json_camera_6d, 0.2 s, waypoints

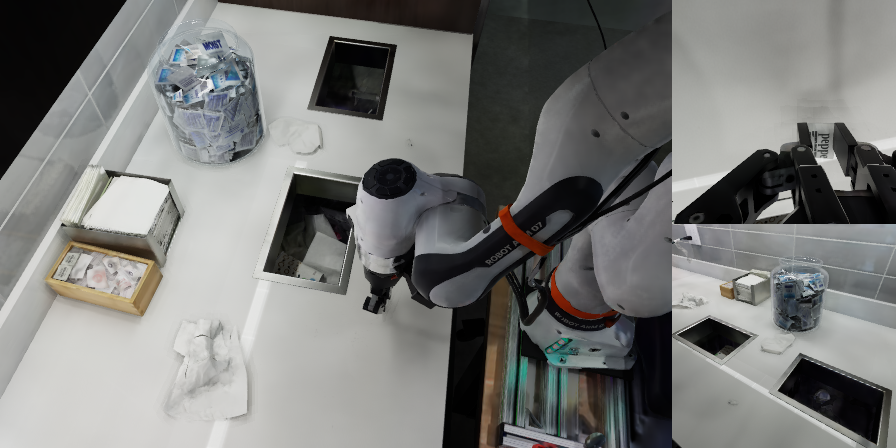R 86 138 943, 5 58 82, -40 76 -51, 23. Camera 905, 0 -55 -84
{"arm": {"position": [0.086, 0.138, 0.943], "rotation": [0.917, 0.297, -0.267, -0.396, 0.762, -0.512], "gripper": 0.023}}

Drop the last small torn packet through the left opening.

{"arm": {"position": [0.046, 0.105, 0.964], "rotation": [0.927, 0.249, -0.280, -0.364, 0.780, -0.508], "gripper": 0.013}}
